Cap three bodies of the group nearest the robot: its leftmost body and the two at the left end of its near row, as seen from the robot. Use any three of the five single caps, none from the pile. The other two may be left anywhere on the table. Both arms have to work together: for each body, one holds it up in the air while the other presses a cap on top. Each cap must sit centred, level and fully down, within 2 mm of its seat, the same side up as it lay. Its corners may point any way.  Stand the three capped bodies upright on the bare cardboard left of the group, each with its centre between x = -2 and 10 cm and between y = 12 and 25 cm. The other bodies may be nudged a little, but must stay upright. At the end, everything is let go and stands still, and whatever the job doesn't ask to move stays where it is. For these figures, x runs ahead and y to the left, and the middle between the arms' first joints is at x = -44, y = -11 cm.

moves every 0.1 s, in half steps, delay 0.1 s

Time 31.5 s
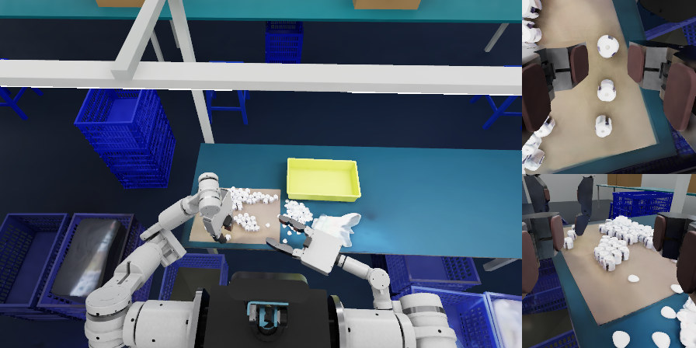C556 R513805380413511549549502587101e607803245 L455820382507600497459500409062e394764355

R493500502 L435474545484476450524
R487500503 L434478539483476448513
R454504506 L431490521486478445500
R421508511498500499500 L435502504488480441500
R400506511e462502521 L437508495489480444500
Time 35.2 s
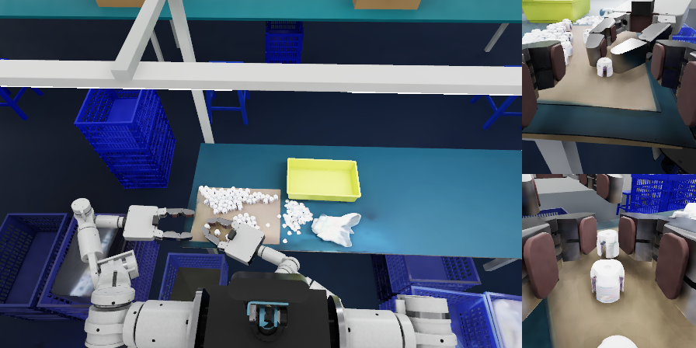C556 R432825394413516547548504588027e584802282 L416818391598519505505503400100e352778321

hold
hold
hold
R500500500
hold
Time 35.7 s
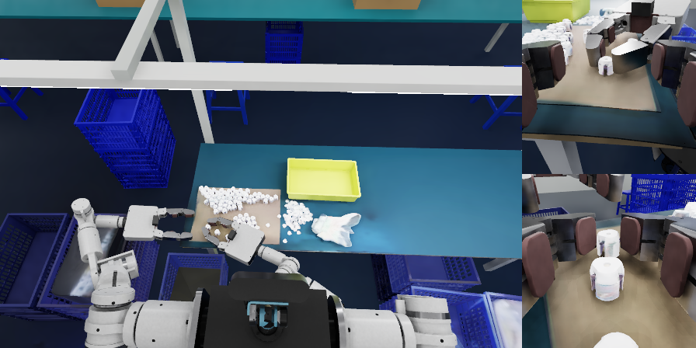C556 R432826394413516547548504588026e584802282 L416818391598519505505503400100e352778321

R500492500
R500484500
R499466502 L507498501
R500452500 L513498500500500497500
R500436500501500506500 L535494505500500490500
R499430502502500510500 L556492507500500484500
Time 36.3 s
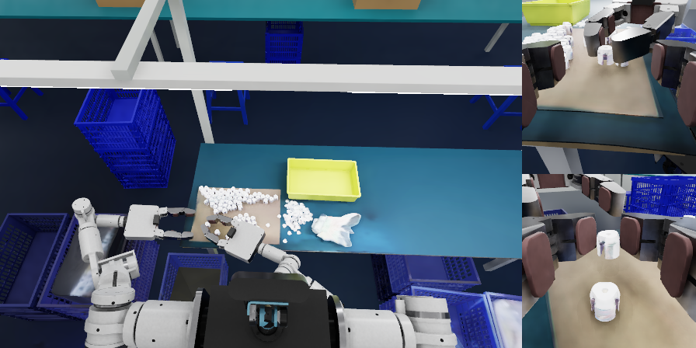C556 R433817394413516547548503588026e582801280 L419817391598517505504504400100e353779321

R500436500504500508500 L565492506501500483500
R500444500 L565490506501500483500
R500470500 L545486505500500487500
R500490500 L526486503501500493500
L512490502
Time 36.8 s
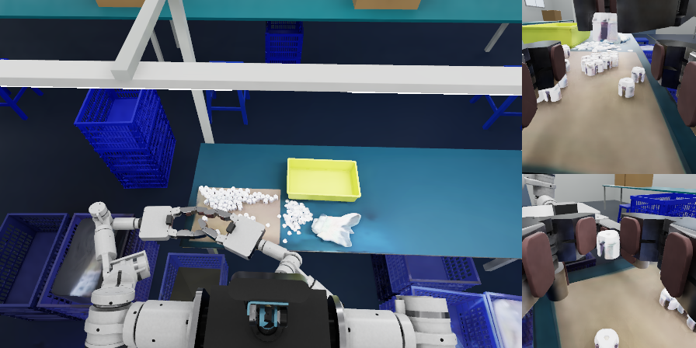C556 R432804394412511547547504588026e581801279 L433814393600504505505504400100e361783323

L503494500
hold
hold
hold
hold
L500500500500500500460
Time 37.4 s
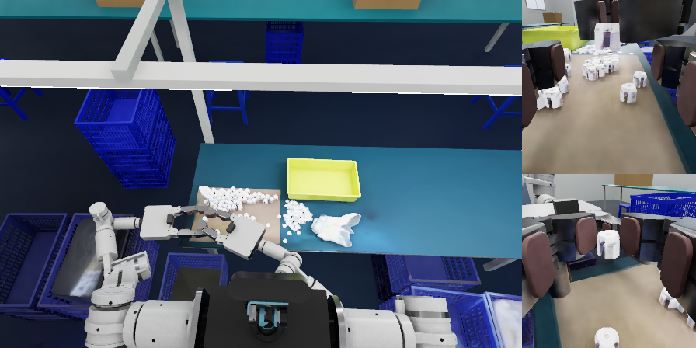C556 R432804394412511547547504588026e581801279 L434813393600503505505504400100e362783322

L501500498500500500460
L503502500500500500492
L506502499500500500495
L506500499
L504502498
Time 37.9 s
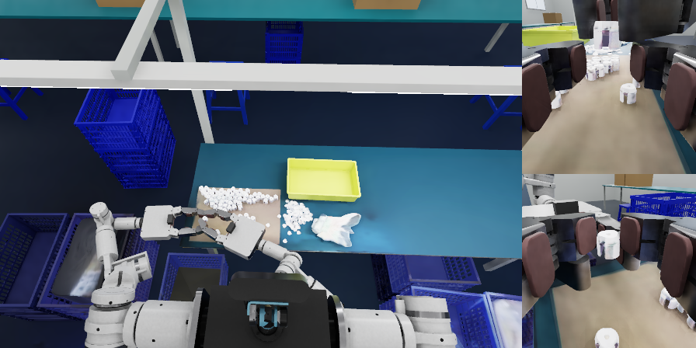C556 R432804394412511547547504588026e581801279 L434813393600503505505504400056e362784322

L503500500500500500488
L503500500500500500488
L501500498
L500498500
hold
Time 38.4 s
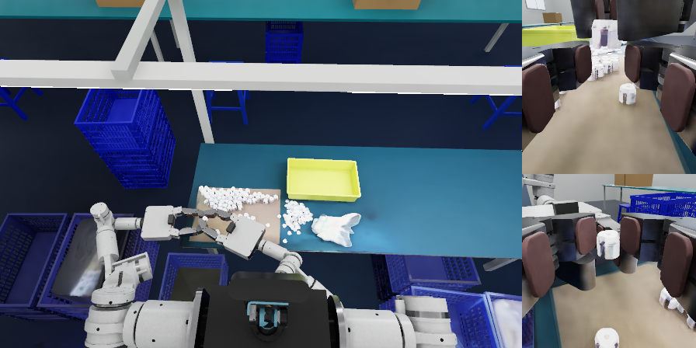C556 R432804394412511547547504588026e581801279 L435813393600503505505504400045e363784321

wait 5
L500498500
L502496501
hold
L502496501
hold
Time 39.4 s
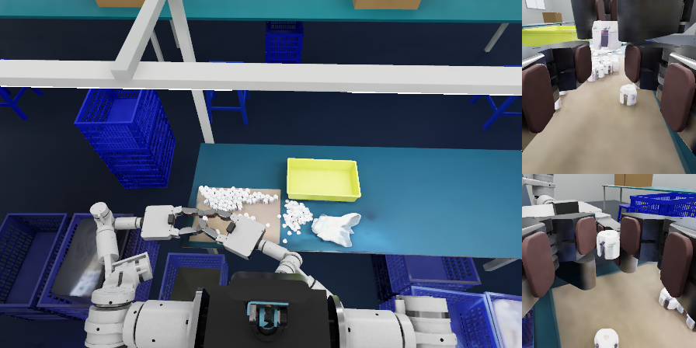C556 R433804394412511547548504588026e581801279 L435813393600503505505504400045e363785321

hold
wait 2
L499500502500500500495
L499500502500500500495
L502498501
L502498501
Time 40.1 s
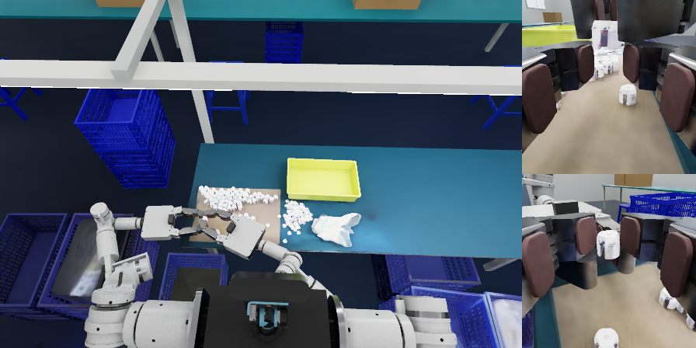C556 R433804394412511547548504588026e581801279 L435813393600503505505504400040e363785321

L499498502499500502491
L499498502499500502491
hold
hold
hold
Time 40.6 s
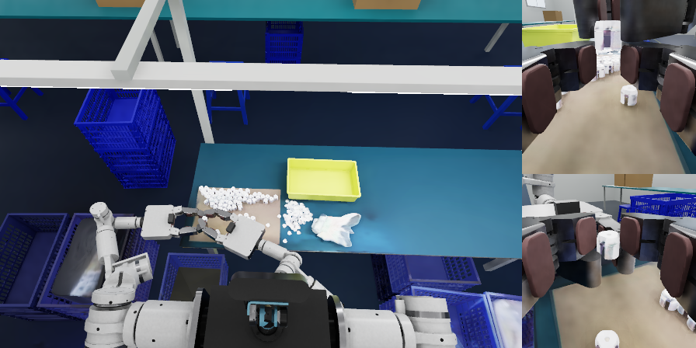C556 R432803394412511547547504588026e581801279 L435812393600504505505503400031e363785321

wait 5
R500500500502500501526
R500500500502500501526
R500500500500500500507
hold
R504490498
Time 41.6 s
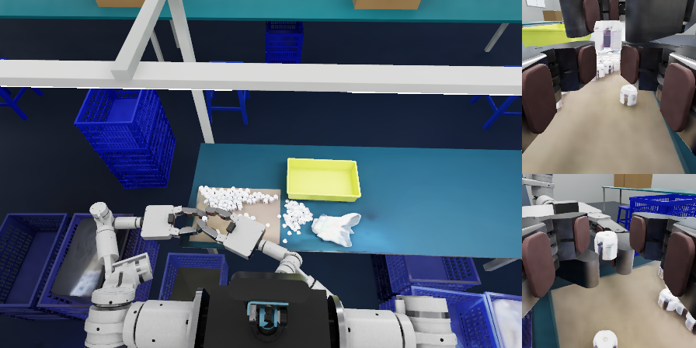C556 R433803395412510547548504588051e581801278 L435812393600504505505503400031e363785321

R508482496
R529482493502504501540
R552486491502506501540
R578504486499510502522
R599516486500514503512
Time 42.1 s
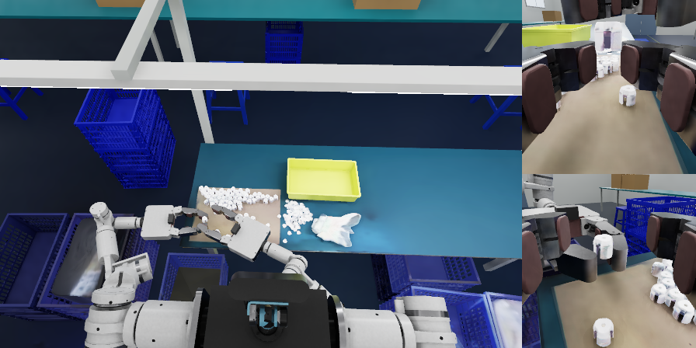C556 R441800392414509550550503586095e584802271 L435812393600504505505503400031e363785321

R608520482500516503500 L514502499
R608522482502516501500e546498409 L529502496501502498500
R606522481502516501500 L552502491501504498500
R608520482500516503500 L567504488500506500500
R608522482499514502500 L573504487
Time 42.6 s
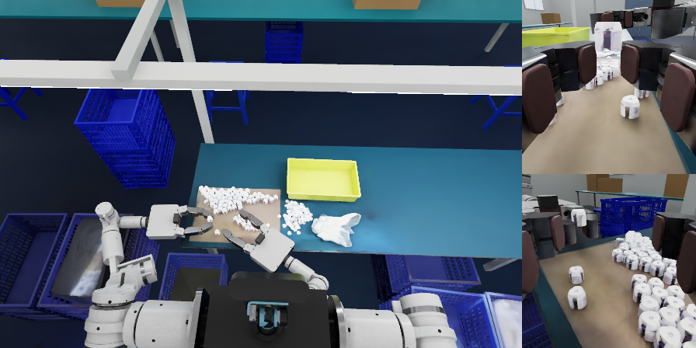C556 R469805388422507562562503578101e597802248 L443812393600503503503504400031e368788320

R606522481500514500500 L573504487500504500500
R608522482502516501500 L572506484500506500500
R606524481500516503500 L574504485500506500500
R606522481502514501500 L574504485501506498500
R607522479502514501500 L574502485
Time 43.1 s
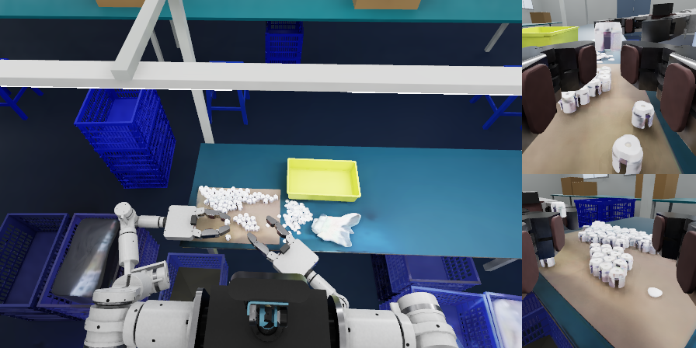C556 R498809384432505573573504568101e614796232 L463813389600503499499504400031e379794317

R605522480500514500500 L573502487500504500500
R602522483500514500500 L574502485500506500500
R570530487502510501500 L559502488
R539540490500506500500 L544502490498504499500
R517542495 L523502493
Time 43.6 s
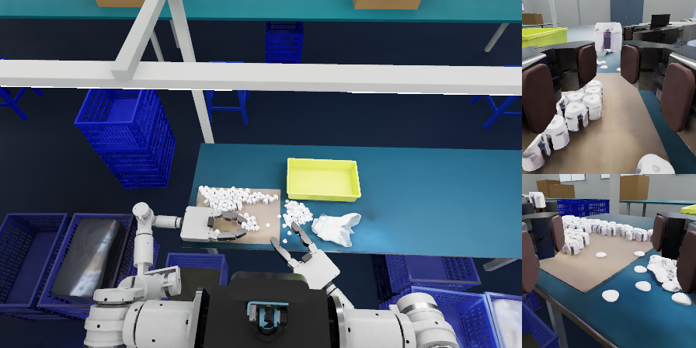C556 R523817380441503581581503559101e630789224 L481814386600503494494504400031e389797315

R503538500e521506525 L506500499
R500520500e516504518
hold
hold
hold
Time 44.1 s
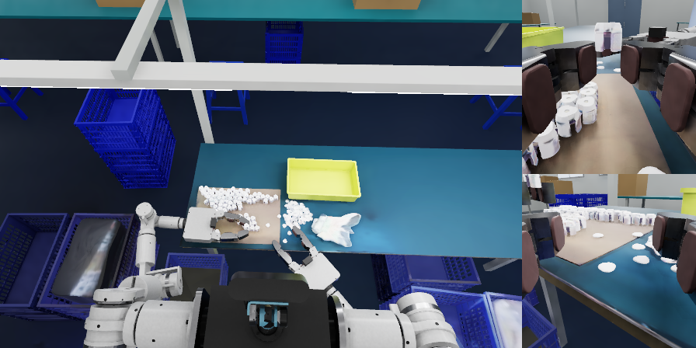C556 R524823379442504581581504558101e633789226 L482814385600502494494503400031e390797315

R500500500499500502460
R500500500497500500460
R499502502495500496460
R500502503494500495460
R500502500493500496489
R499502502493502496494
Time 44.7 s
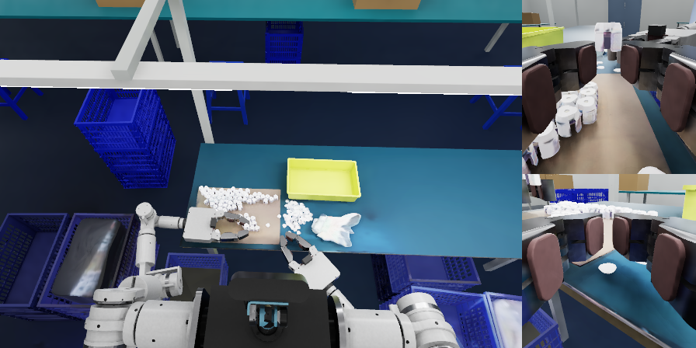C556 R524823380441508580581504559019e630789224 L482814385600502494494503400031e390797315

R499504502494502498500
R500504500494500498500
R500512500
R502518501
R498520499
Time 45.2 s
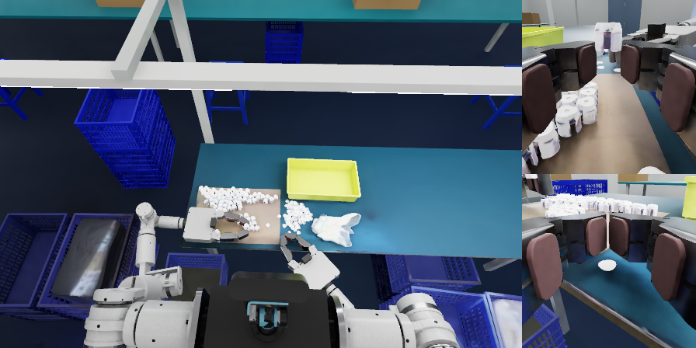C556 R524824380442513581581504558015e623788220 L482814385600502494494503400031e390797315

R498516499e497502500
R500512497e496500499
R498512496
R504508493
R507506488
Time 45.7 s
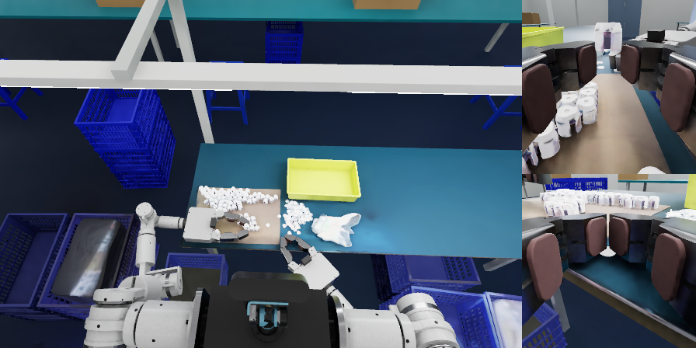C556 R524827379442513581581504558015e624789220 L482814385600502494494503400031e390797315

R508504484
R509502479
R507492485
R504482493
R504456495505488504540
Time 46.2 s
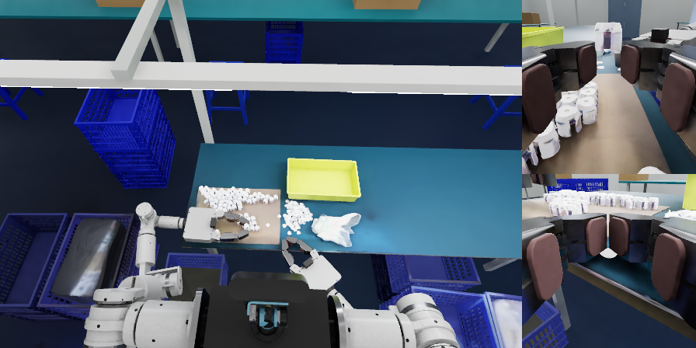C556 R525826376442512580581504558015e629786221 L482814385600502494494503400031e390797315

R503436497509478508540
R504456498511476506540
R503478497509478505540e635478623
R503512497504488501525e581484587
R501536498501496498509
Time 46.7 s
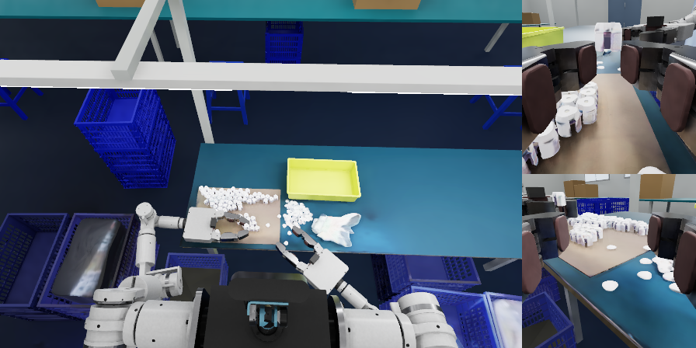C556 R526815376429502570570504571097e655784239 L482814385600502494494503400031e390797315

R497526497
R498512499
R498504499
hold
hold
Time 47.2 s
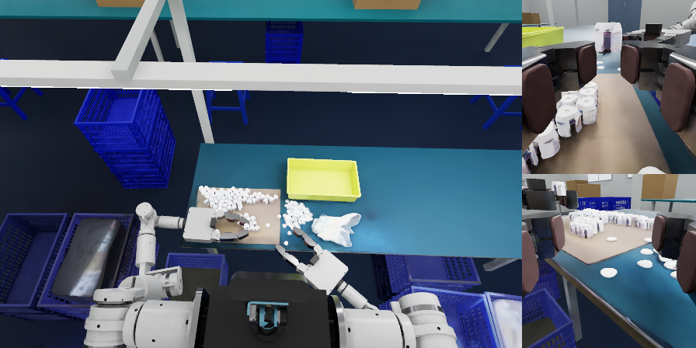C556 R526820375428503570570504572101e657784244 L482814385600502494494503400031e390797315

hold
R498504499498500499460
R500508500498500499460
R502512501498502499476
R497516500498500499480
R498520499e511500524
R498522499e513500526
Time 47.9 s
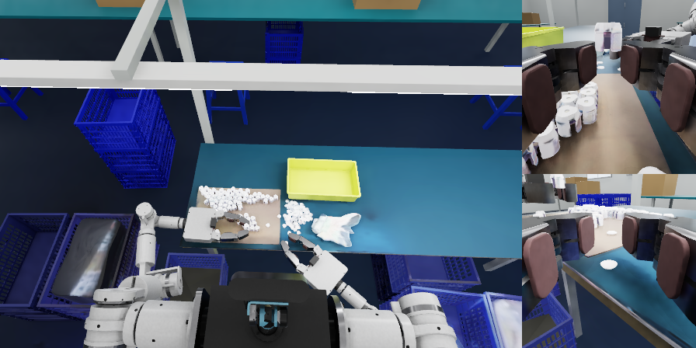C556 R526823375428504570570504571040e657784244 L482814385600502494494503400031e390797315

R498520499
R498518499
R500514500
R500510500
R498508499
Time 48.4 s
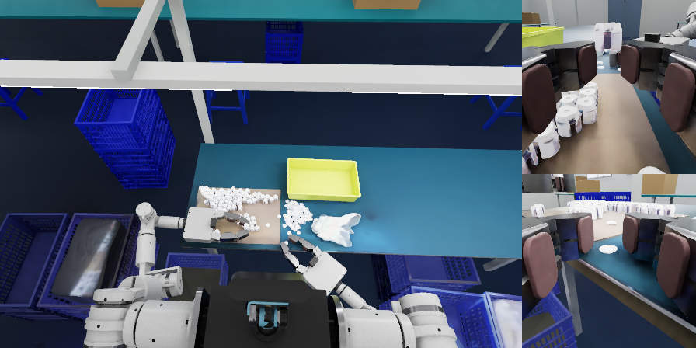C556 R526828375428504570570504571041e658785249 L482814385600502494494503400031e390797315

R498508499e506498515
R498506499e509498518
R498506499
hold
hold
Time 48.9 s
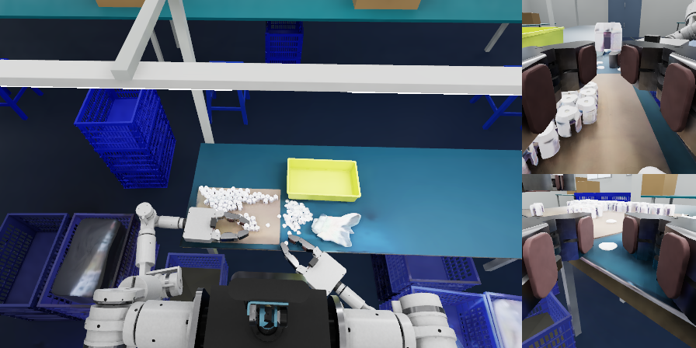C556 R526828375428503570570504571041e659784251 L482814385600502494494503400031e390797315

hold
hold
R498502499500500500483
R498502499500500500483
hold
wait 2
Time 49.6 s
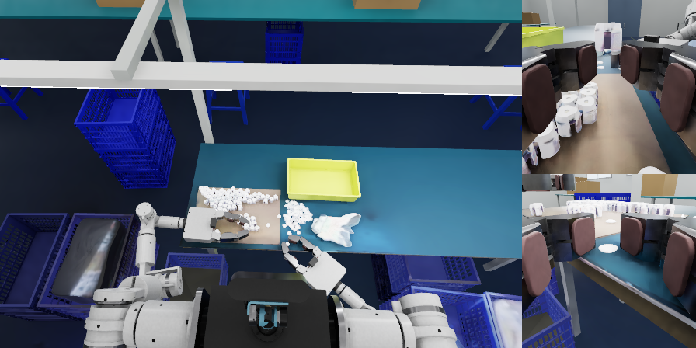C556 R526828376428503570570504571023e659785251 L482814385600502494494503400031e390797315

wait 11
R500502500499500502500
R500504500
R500504500499500504500
R500502500500500503500
R498504499503500500500
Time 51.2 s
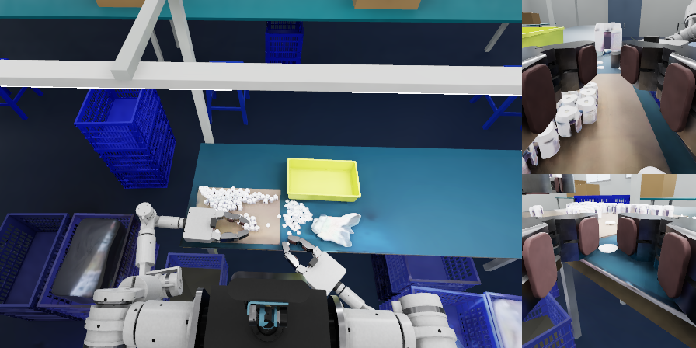C556 R526828376429502570570504571023e659785252 L482814385600502494494503400031e390797315

Re506498515
R500502500501500498500e507496516
R500500500
R500496500499500502500
R501490498
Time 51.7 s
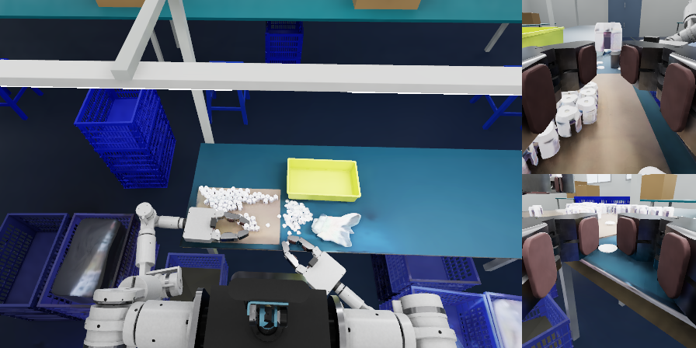C556 R526828376429501570570503571023e660785255 L482814385600502494494503400031e390797315

R500482500
R492482506500494500500
R483478515500488500500
R470476524500478497500
R461476532500470497500e544464642
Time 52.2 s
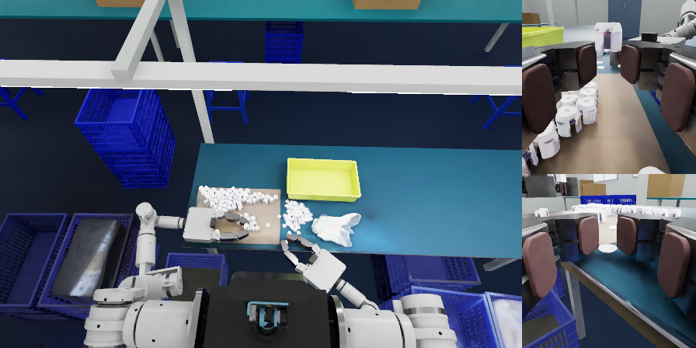C556 R522825377422503562563506578023e664782263 L482814385600502494494503400031e390797315

R465466536503474497500e535460637
R468458533501480496500
R468446526501490498500 L512500502
R472436521 L523500501
R476430519e503492515 L541502500
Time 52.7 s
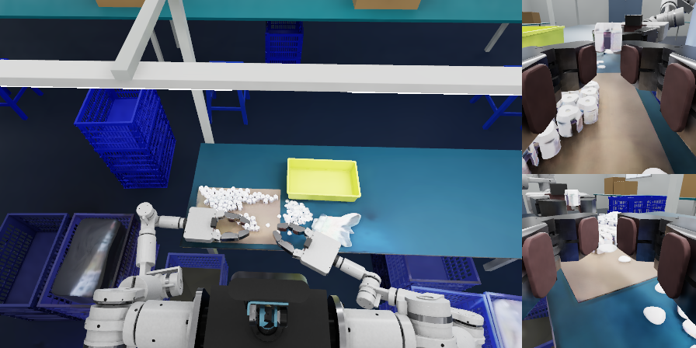C556 R514815385414504550550504586023e669776285 L484815386600503494494504400031e391797315

R476430519e500498513 L554502500
R480436515 L560500500502502501500
R486446511 L558500501
R493466505 L558500501
R499480502 L560500500
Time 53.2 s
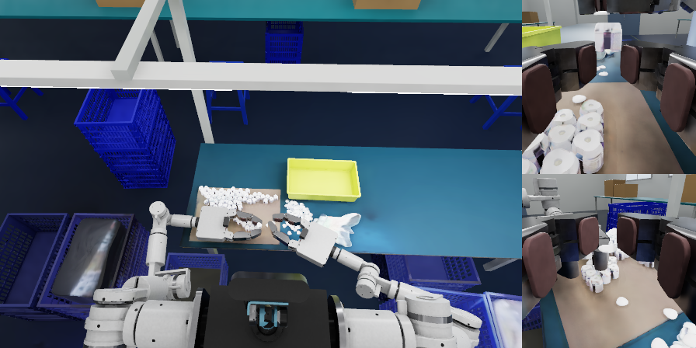C556 R509800389414504550550504586023e668777285 L498815387600503493493505400031e398797315

R500492500 L552498499
R500496500 L544496500
L530492498e499500502
L517488498e488502498
L505496497
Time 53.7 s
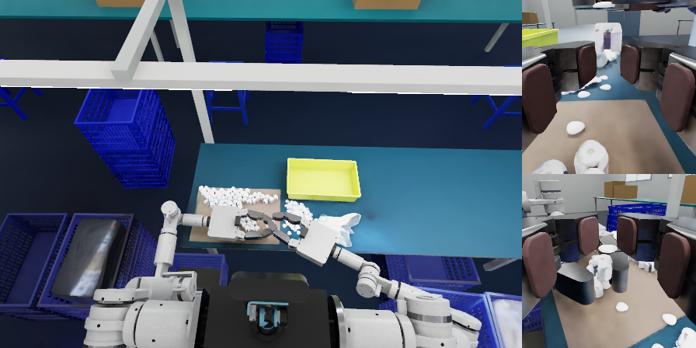C556 R509798389414504550550504586023e667778284 L510814387600503493493505400031e403798315

L504498498
L503500500
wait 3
Re495508491
Re495508491 L503498503
L507498504
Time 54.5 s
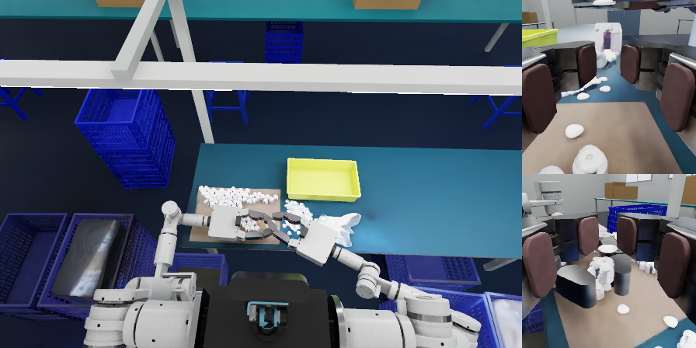C556 R508797389414503550550504586023e667779283 L510813387600503493493505400031e403798315

L509498502
L507498501e485498506
L504498501e479498506
hold
hold
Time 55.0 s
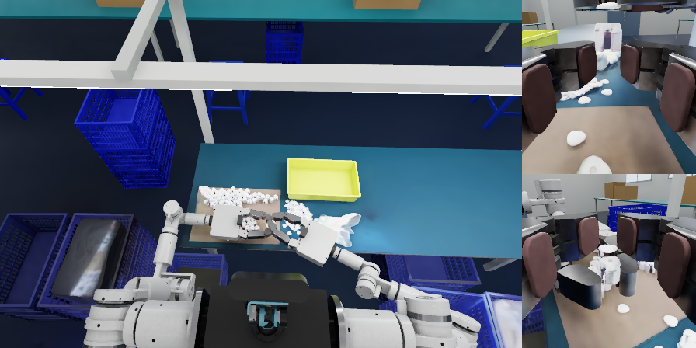C556 R508797389414504550550504586023e667779283 L512813387600503493493505400031e401798315

hold
hold
Re495506493 L498498499
Re495506493 L497498500
L497498500
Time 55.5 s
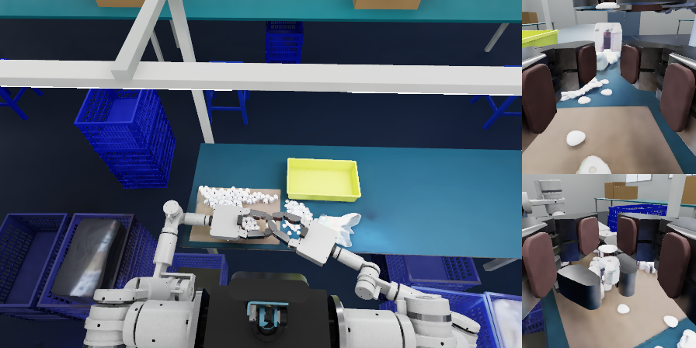C556 R508797389414503550550504586023e667779282 L512813387600503493493505400031e401798315

L496496499
Le487498503
Le489498504
hold
hold
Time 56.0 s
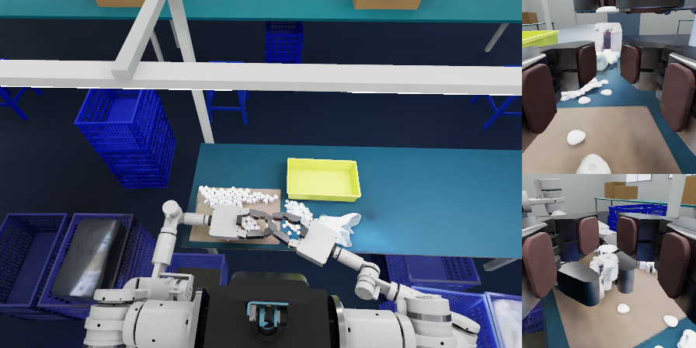C556 R508797389414504550550504586023e666780282 L511812387600503493493505400031e399798315

hold
hold
L500498500
L501496498
L501494498
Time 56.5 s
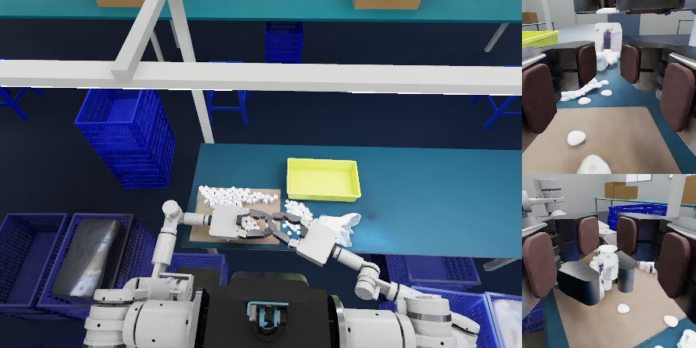C556 R508797389414504550550504586023e666780282 L511812387600503493493505400031e399798315

L500492500
L500490500e489498504
L500490500500502500495e486498504
R500502500 L498492499500502503495
R500506500e509488518 L500494500
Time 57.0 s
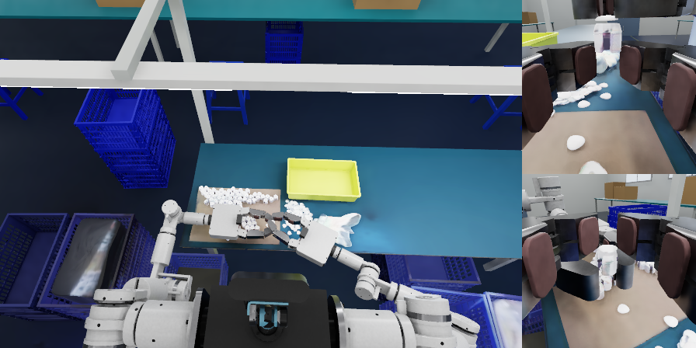C556 R508797389414504550550504586023e666779282 L511810387600504493493504400025e398798315

R500510500e509484523
R500510500
R500512500
R500500500
R500500500
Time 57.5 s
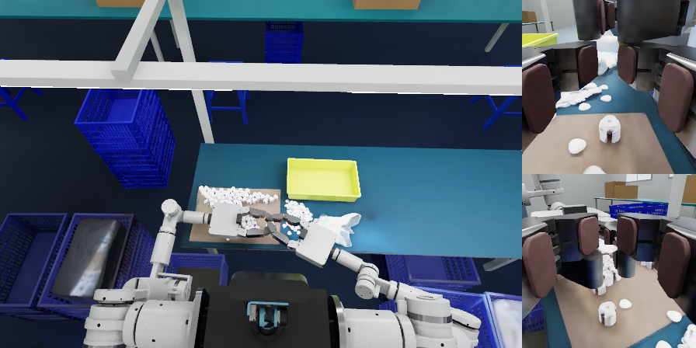C556 R508800389414504550550504586023e667778285 L511809387600504493493505400026e398798315

hold
hold
hold
hold
L499502502
L497506500
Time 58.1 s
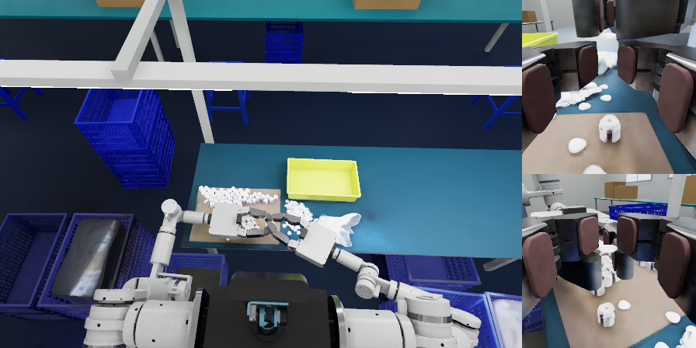C556 R508800389414503550550504586023e668778285 L511809387600504493493504400026e397798315

L479512501
L463518501
Re505490512 L443522503499500504500
R501502498e507490514 L428522503501500506500
R515518491500506500500 L424522505501498506500
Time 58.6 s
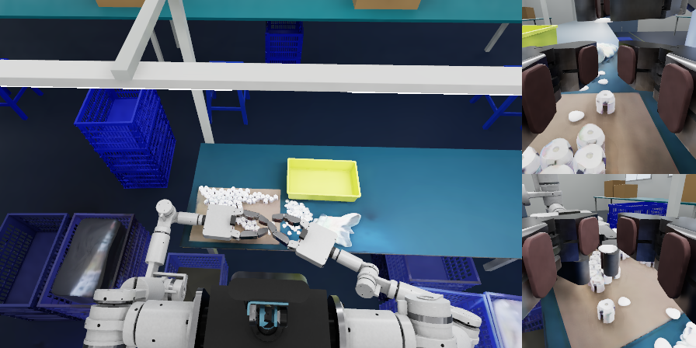C556 R508801389414504550551505586023e668777284 L502814387600506492492504400026e393797315

R530536483500512500500 L425522503
R541554472499518502500 L449516502
R549566465500522500500 L473508504500500503500
R549572465497522500500 L490502502
R548570467497520500500
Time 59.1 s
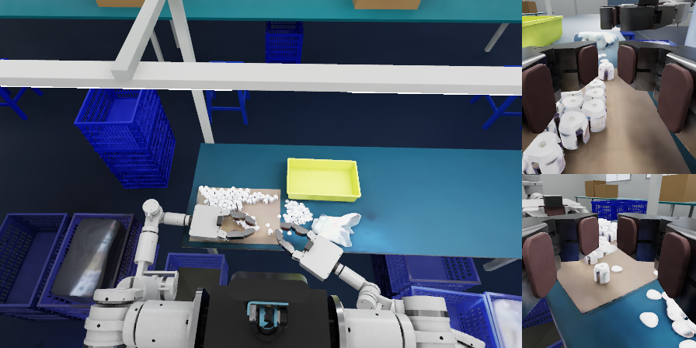C556 R520814382423503564564504577023e666781267 L488817388599509493493504400026e385796316

R533562475498514499500
R518554484498508499500
R508540494
R503530500e489510501
R503520503e490508497
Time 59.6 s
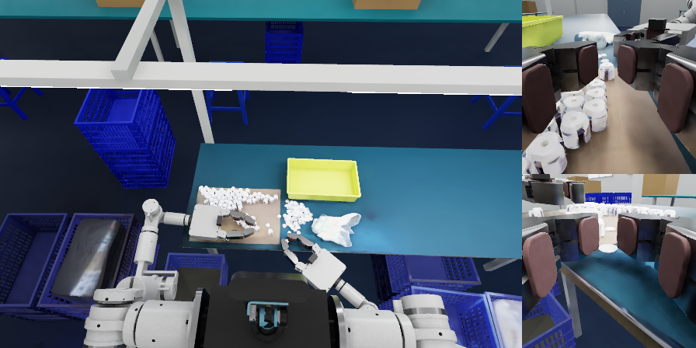C556 R525825378428504569569504572023e664782260 L488817388599509493493504400026e385796316

R503516505
R502510504500502500519
R502506504500502500519
R503504503
R503500503
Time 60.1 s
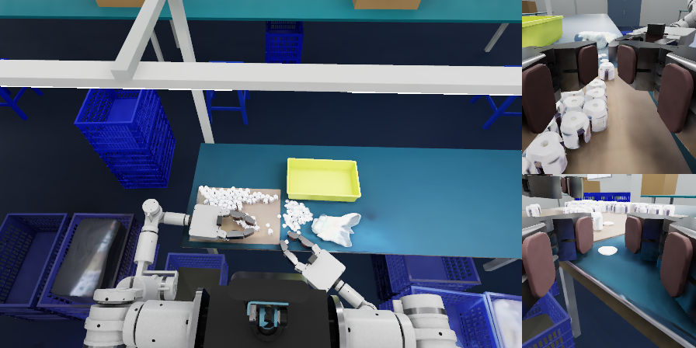C556 R525828378428504570570504572041e662783259 L488817388599509493493504400026e385796316

R502488504
R501476506
R482462509498494499540
R467450512497488495540e495504491
R462454518497488495531e479516488
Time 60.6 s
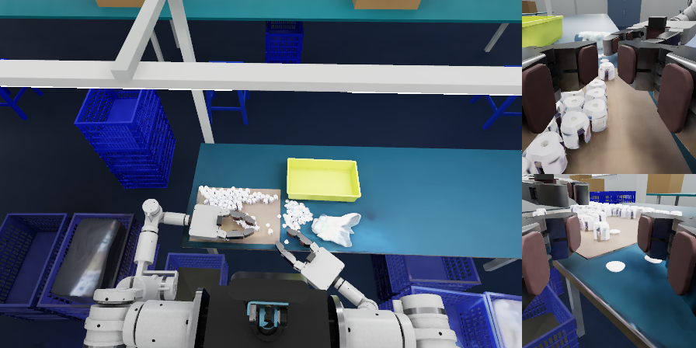C556 R521822379426506566567504574076e662784258 L488817388599509493493504400026e385796316

R461462525497490497522
R463486524498494499506
R470500524
R476510517
R480506512
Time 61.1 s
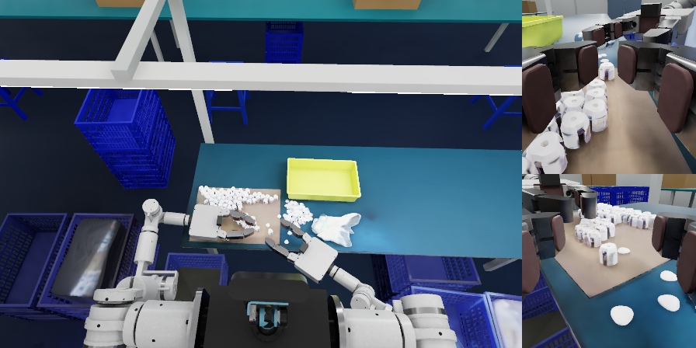C556 R513819384422509562562504578101e655789258 L488817388599509493493504400026e385796316

R488502505
R494498501
R496498499
R497496500
R498496499
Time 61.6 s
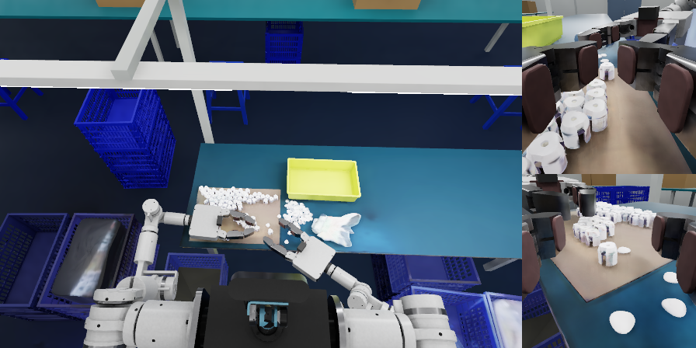C556 R511820385422509562562504578101e653791259 L488817388599509493493504400026e385796316

hold
hold
hold
hold
R499500502500500500460 L500500500500500500540
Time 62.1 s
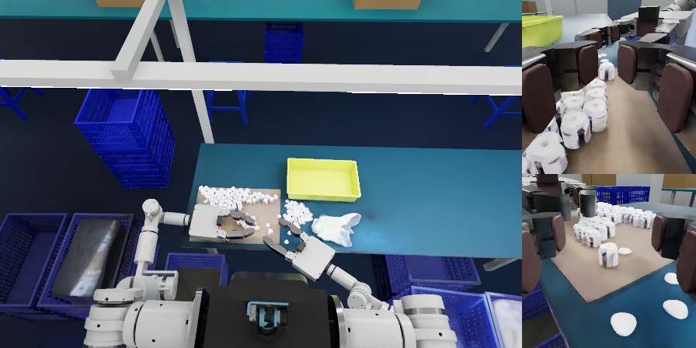C556 R511820385422509562562504578101e653791260 L488817388599509493493504400026e385796316

R496502502500500500460 L500500500500500500540
R493502505500500500488 L500500500500500500540
R492502506500500500491 L500500500500500500535
R492504506e499502514 L500500500500500500514
R492504506e500502516
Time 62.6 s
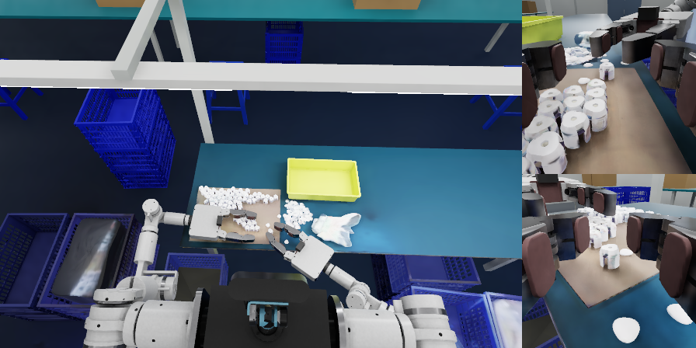C556 R509820386422509562562504578051e652791261 L488817388599509493493504400099e385796316

R492508509
R492516509
R492520504
R495520503e492504506
R494512501e486508491
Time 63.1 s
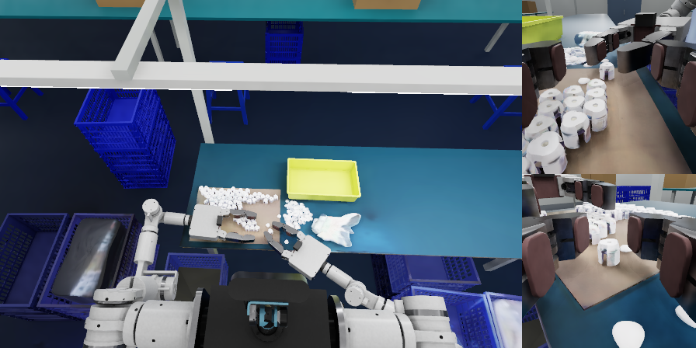C556 R508823388422509562562504578051e653791268 L488817388599509493493504400099e385796316

R496506499
hold
hold
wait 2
Re508494512
Re508494512
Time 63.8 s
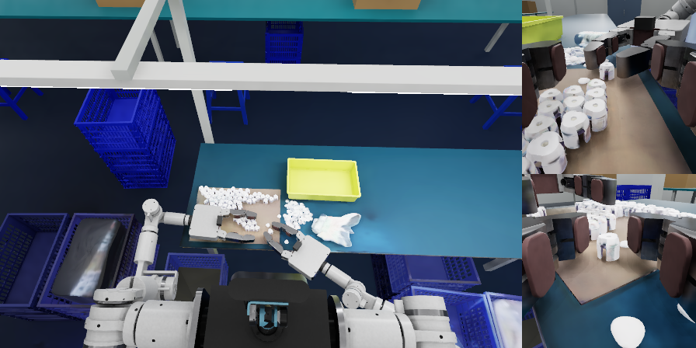C556 R507825388422509562562504578051e652792267 L488817388599509493493504400099e385796316

R502502501
R500502500
R500504500500500500476
R500502500500500500476
hold
